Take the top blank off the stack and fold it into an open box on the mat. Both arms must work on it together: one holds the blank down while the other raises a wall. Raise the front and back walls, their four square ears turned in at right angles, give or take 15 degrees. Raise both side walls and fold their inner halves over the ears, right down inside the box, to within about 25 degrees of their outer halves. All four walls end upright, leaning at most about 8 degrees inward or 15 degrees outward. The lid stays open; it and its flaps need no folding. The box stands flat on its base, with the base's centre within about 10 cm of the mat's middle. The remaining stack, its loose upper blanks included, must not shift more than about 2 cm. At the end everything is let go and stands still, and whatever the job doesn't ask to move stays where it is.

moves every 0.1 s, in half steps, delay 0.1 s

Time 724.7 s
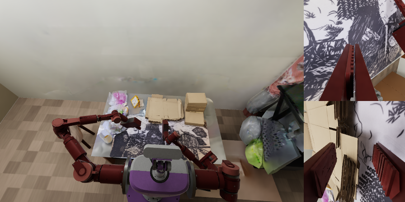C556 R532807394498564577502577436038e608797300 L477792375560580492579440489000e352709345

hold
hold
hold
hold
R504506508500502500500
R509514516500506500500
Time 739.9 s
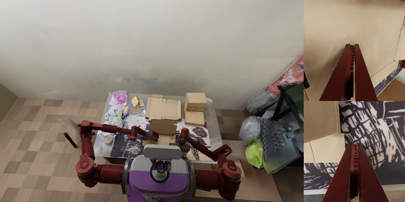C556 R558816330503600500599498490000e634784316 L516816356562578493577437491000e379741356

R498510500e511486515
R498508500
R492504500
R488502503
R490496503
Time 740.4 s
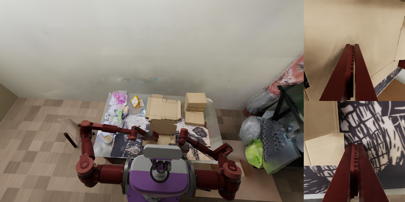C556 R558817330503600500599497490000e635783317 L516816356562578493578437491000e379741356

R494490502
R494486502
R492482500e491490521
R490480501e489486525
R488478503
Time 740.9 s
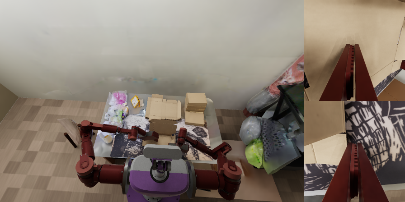C556 R557815330504600499599496489000e632782320 L516816356562578494578437491000e379741356

R484480503
R482480503
R480486503
R478490503
R486496501e487490517
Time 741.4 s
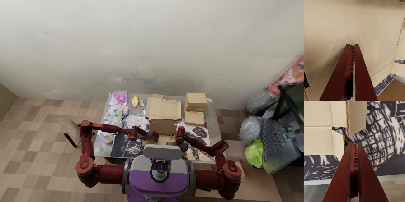C556 R552810330503600500599497490000e628781324 L516816356562578494578437491000e379741356

R488500503e491490515
R490500503
R488500501
R492500500
hold
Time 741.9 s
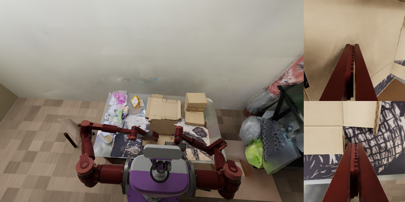C556 R550810330503600500599497490000e625780326 L516816356562578494578437491000e379741356

hold
hold
R500502472500500502500
R503504444500500506500
R497504452
R493502474
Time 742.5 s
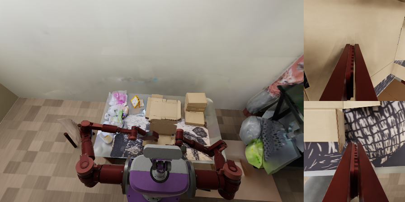C556 R549810324500600500599500490000e625782324 L516816356562578494578437491000e379741356

R482500493
R476500503
R484500509e493490516
R495498512e505488514
R501488522
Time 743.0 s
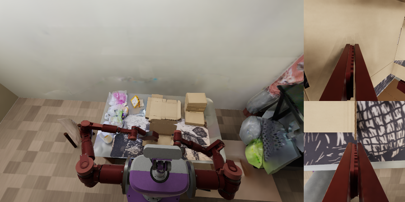C556 R545811323500600500599500490000e622782324 L516816356562578494578437491000e379741356

R504480528
R504478536
R504480540
R504488544
R507496548
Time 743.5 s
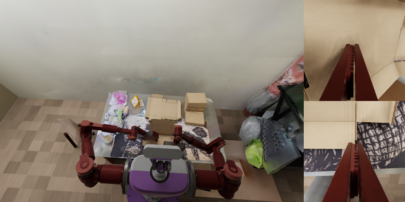C556 R546806331500600500600500490000e622778329 L516816356562578494577437491000e379741356

R506504544
R504510538
R503510524
R503508514
R500504506e497508490
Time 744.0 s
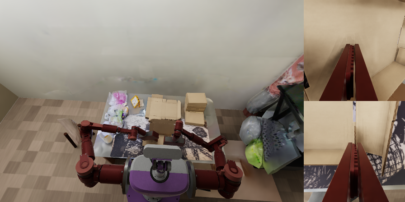C556 R547807341500600500599500490000e625776331 L516816356562578494577437491000e379741356

Re495510490
hold
hold
hold
R500494502
R496486502
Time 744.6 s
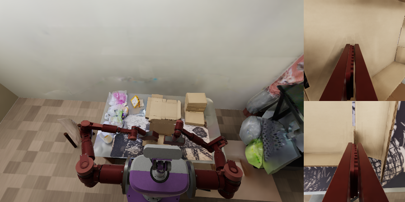C556 R547807342500600501599500489000e624776330 L516816356562578494577437491000e379741356

R484494503
R472504504
R480516501
R494524498
R499516488e499518480
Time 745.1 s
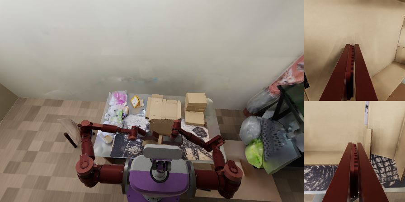C556 R543808342500600500599500490000e621777331 L516816356562578494577437491000e379741356

R499506478e493518480
R497502486
hold
R500492506
R501482512
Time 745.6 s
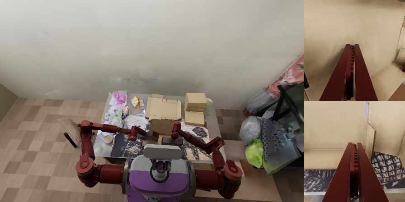C556 R543810340500600500599500490000e621778329 L516816356562578494577437491000e379741356

R507458526500500504514
R512436537501500510512
R530446540503500512533
R550466539503500514527
R550488529501500514527
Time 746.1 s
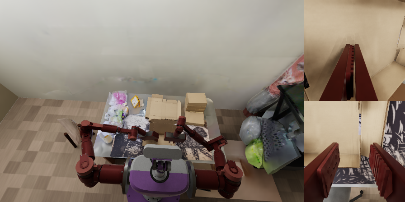C556 R548798348493600501599507490036e624775332 L516816356562578494577437491000e379741356

R543504522501502514518
R525530511500502508506
R510550501e518526461
R500560498e506530460
R498562498
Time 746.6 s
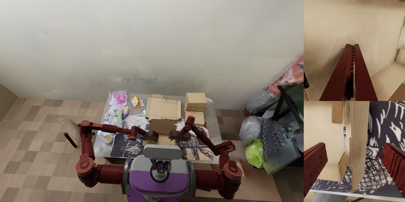C556 R554804351486599502598515490058e636777323 L516816356562578494577437491000e379741356

R496544500
R496528500
R486512501
R478502501
R478494501e470508506
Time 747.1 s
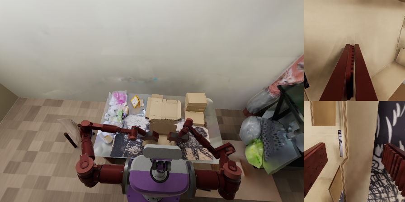C556 R552813351486599501598514490058e636781319 L516816356562578494577437491000e379741356

R484488503e472508506
R478482503
R472480504
R466488502
R462496504
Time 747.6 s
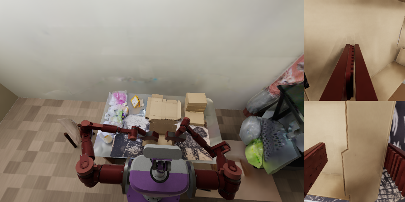C556 R546810351486599501598514490058e629782322 L516816356562578494577437491000e379741356

R478498503
R494498500
hold
hold
hold
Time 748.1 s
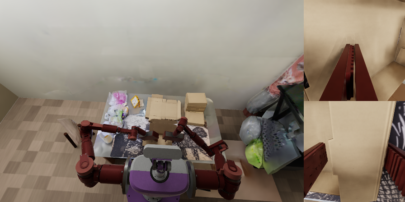C556 R542809352486599501598514490058e625781325 L516816356562578494577437491000e379741356

R500470500500500496500
R502442500500500492500
R502452502499498490500
R506476500499498490500
R514494499500500494480
R518504499500500496480
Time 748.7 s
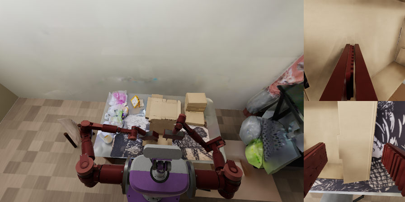C556 R544800352493600501599507490053e620777331 L516816356562578494577437491000e379741356

R514518499500500496486
R510530497500500498492
R504524498
R500516500
R500514500
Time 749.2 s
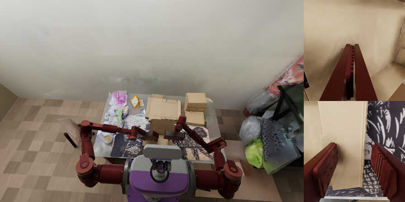C556 R546805352495600501599505490035e623778329 L516816356562578494577437491000e379741356

R500516500
R502520500
R504522500
R508522500500500500489
R508520500500500500489
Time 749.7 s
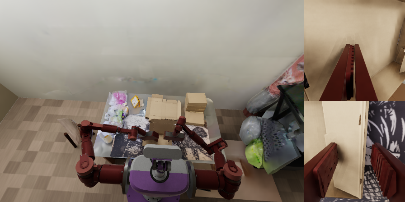C556 R546809352494600501599506490032e625779327 L516816356562578494577437491000e379741356

R508520500500500500486
R508522498500500500489
R504522498500500500494
R502522500
R500516500500500500490
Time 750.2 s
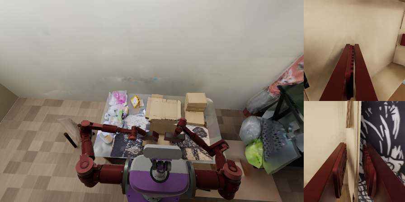C556 R548815352494600501599506490016e628781324 L516816356562578494577437491000e379741356

R500510500500500500491
R500504500e494508492
Re494508492
R498504500
R500506500
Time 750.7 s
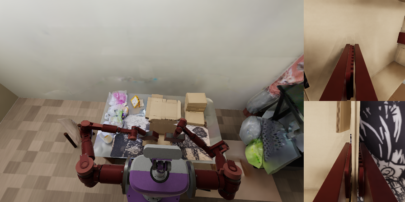C556 R549817352495600501599505490005e628782322 L516816356562578494577437491000e379741356

R500504500
hold
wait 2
L494488498
L490472501
L470472502496500508500
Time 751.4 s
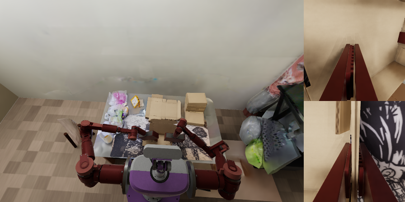C556 R549817352495600501599506490004e628782322 L516816356562578494578438491000e379740356

L456474500493502512500
L442474493491502517500e480472499
L435472486489500521500e480474497
L436478473487500525500
L440484467487502527500
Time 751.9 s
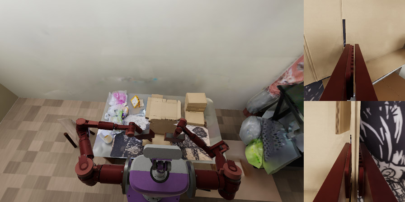C556 R549817352495600501599506490004e628782322 L501810353549586486587450495000e375732357

L443490447488504533500
L446494431488506539500
L466500438492508535500e556494527
L485506453494508528500e561506523
L510524465497506520500
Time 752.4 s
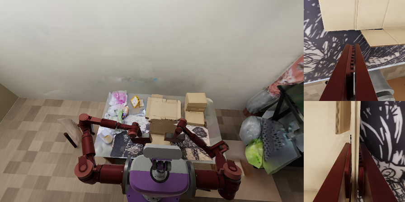C556 R548817352495600501599506490004e628782322 L488808339520595475597478495000e383725362

L529540476501504514500
L521526487500502506500
L506506496
hold
hold
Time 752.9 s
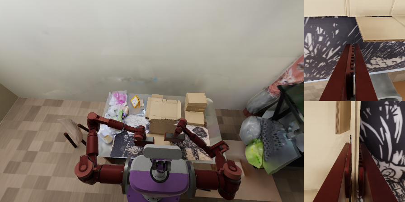C556 R548817352495600501599506490004e628782322 L492813334511596474599487492000e394727366

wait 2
L508496508
L517494513
L512496531
L505498546
L513500547
L522500543e518508503
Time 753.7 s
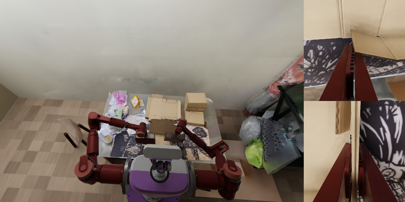C556 R548817352495600501599506490004e628782322 L494813342511596474599487493000e396726366

L526502537e522510503
L526504533
L521502523
L517500511
L493496514
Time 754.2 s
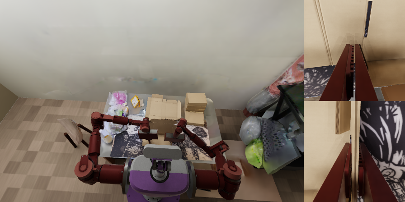C556 R548817352495600501599506490004e628782322 L500813350511596475599487493000e400727367

L471492522
L469490520503496484500
L475490513508494465500
L473490518511492451500
L471492526513492443500
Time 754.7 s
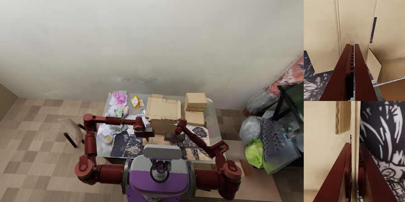C556 R548817352495600501599506490004e628782322 L495811355528594479595470494000e385730361

L474496539513490441500
L476498545511490439500
L488504569509492449500
L497510588506494460500
L509508582501496478500e512534491
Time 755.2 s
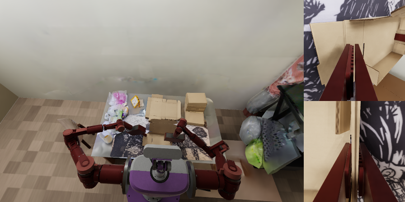C556 R548817352495600501599506490004e628782322 L491810368572569490568428492000e356742339

L512510565498496494500e529522516
L530504528
L538500502
L534498490
L524500493
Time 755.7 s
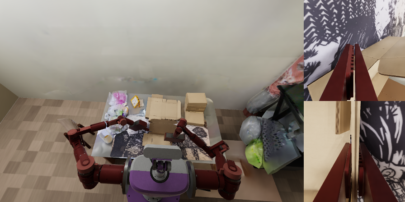C556 R548817352495600501599506490004e628782322 L497811379576564492564423494000e360746341

L509500475
L500500456
L502500456
L510500461
L516500463
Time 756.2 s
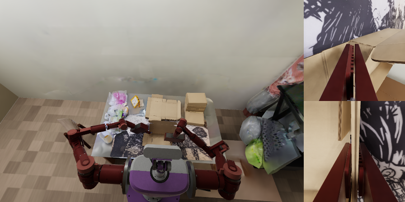C556 R548817352495600501599506490004e628782322 L500810371576564492564423493000e360746340

L518500459
L514500471
L511500483
L490500493
L470500494
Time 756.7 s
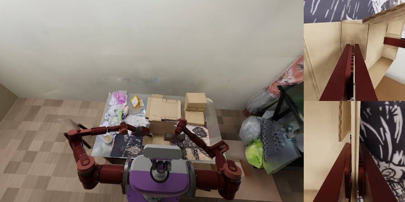C556 R548817352495600501599506490004e628782322 L503811364576564492564423493000e360746340

L463498490501500520514e490488499
L465496484504500538511e513476525
L467492484509502552520
L465496484507502562515
L471500492510504564521
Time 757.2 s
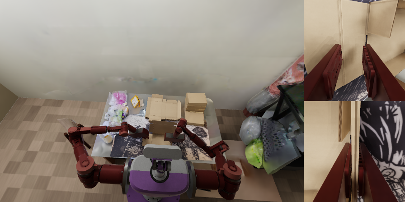C556 R548817352495600501599506490004e628782322 L493811359553585494584447493024e364741346

L478506497510504564516
L486512499507502556516e626472567
L492516500507502546511e617486548
L498510498503502524500
L504500500500502506500
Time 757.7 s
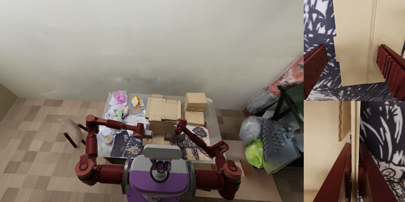C556 R548817352495600501599506490004e628782322 L488814358507600499599493489053e391732363

hold
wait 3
L496508500500498502500
L492518498
L496518498
L502516498500500498500
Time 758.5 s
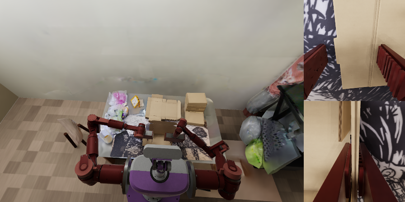C556 R548817352495600501599506490004e628782322 L487816358505600499599495489053e393732364

L510510499e504520494
L514504497e512520497
L512500497
L508500500
L504498500500500508500
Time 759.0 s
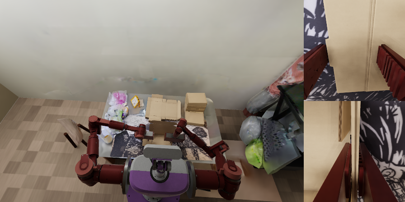C556 R548817352495600501599506490004e628782322 L489818358505600499599495489053e395735364

L502494500503500518500
L504492500503500522500
L504492498501500522500e565492512
L504492500501500524500e573492510
L506492500504500528500
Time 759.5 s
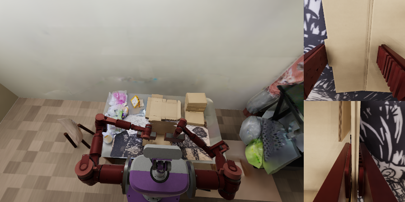C556 R548817352495600501599506490004e628782322 L489816358488599501599512490053e406733366

L492490500502500508500
L478490501499500488500
L482502503496500468500
L502512500495500452500
L500510500496498470500
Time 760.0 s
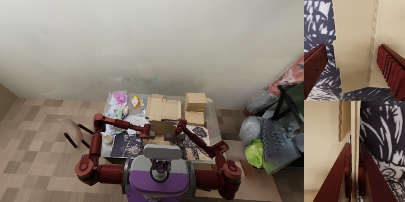C556 R548817352495600501599506490004e628782322 L488815358497600500599503489053e403733366

L496504500498498494500
hold
hold
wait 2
L510502499
L520504499
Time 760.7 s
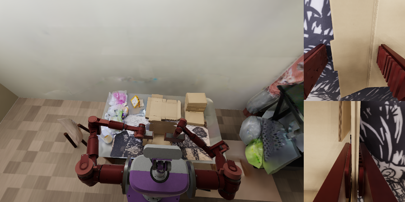C556 R548817352495600501599506490004e628782322 L488816358505600499599495490053e394736363

L520492499
L514480499
L516476499500500494500
L520478497499500490500e496510494
L522478499499500488500e492516492
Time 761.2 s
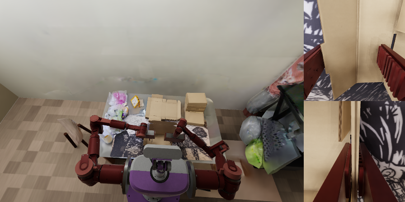C556 R548817352495600501599506490004e628782322 L492813358507600499599493491053e397735364

L524476497499500488500
L528482496500500492500
L530490496
L534482496
L536472496
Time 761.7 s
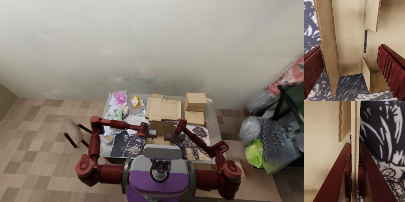C556 R548817352495600501599506490004e628782322 L499808357514599498599486490053e397737364

L502484500
L466500502
L468524504e469524486
L488542501e487534485
L500544498
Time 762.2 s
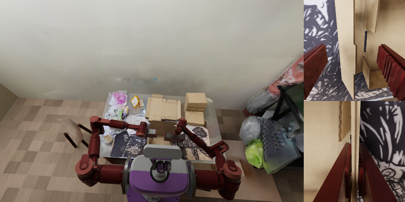C556 R548817352495600501599506490004e628782322 L498808358514599499599486490053e397737363

L506538500
L512522497
L514506497
L518486497
L522474497
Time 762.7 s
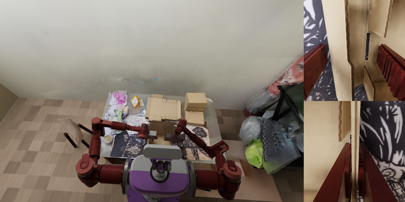C556 R548817352494600501599506490004e628782322 L500814357514599498598486490053e399741362

L528474498e530498506
L532478498e534500504
L534488494
L536494496
L522498497
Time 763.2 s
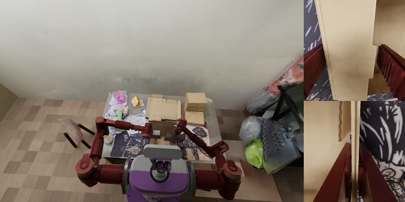C556 R548817352494600501599506490004e628782322 L507809356514599498599486490053e406740364

L508500498
hold
hold
L500474500500500504506
L502450500500500508506
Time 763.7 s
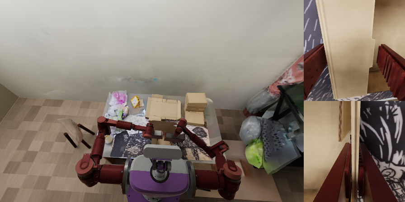C556 R548817352494600501599506490004e628782322 L509808356513599498599487489055e409739364

L500460500501500510500
L494480500501500510500
L486498501502500508479
L482506503502500504479
L486520501500500502488
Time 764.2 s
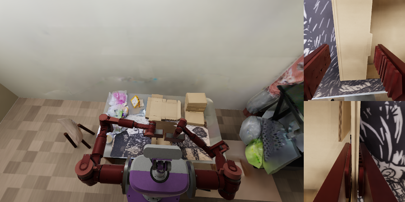C556 R548817352494600501599506490004e628782322 L508802356506600499599494490044e414734366

L492530500500500502494
L496528500
L498522500
L498520500500500500495
L498520500500500500495
